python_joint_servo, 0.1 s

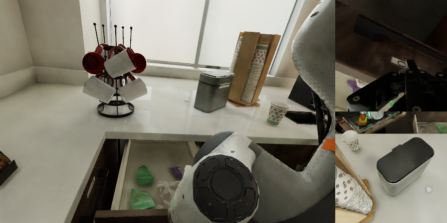R joints 60 26 2 -126 -36 139 107, 295 430 -65, 27 -25 -93, 28 94 -17, 1. Camera 167 660 394, 61 -67 -43, -70 -71 11
arm.servo_j([1.056, 0.446, 0.026, -2.191, -0.631, 2.433, 1.859])
arm.gripper.move(0.001)

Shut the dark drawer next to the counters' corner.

arm.servo_j([1.016, 0.438, 0.019, -2.214, -0.638, 2.495, 1.821])
arm.gripper.move(0.000)
